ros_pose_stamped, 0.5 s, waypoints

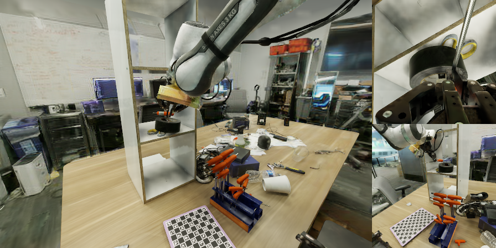R 716 60 428, 58 -6 -81, 47 84 27, 5. Camera 165 367 564, 78 -56 -28, -59 -81 -1
pose: {position: {x: 0.7165, y: 0.0597, z: 0.4275}, orientation: {x: 0.276, y: 0.911, z: 0.057, w: 0.300}}
gripper: {position: 0.0045}

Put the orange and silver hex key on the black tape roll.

pose: {position: {x: 0.7703, y: 0.0264, z: 0.4165}, orientation: {x: 0.276, y: 0.911, z: 0.062, w: 0.301}}
gripper: {position: 0.0000}
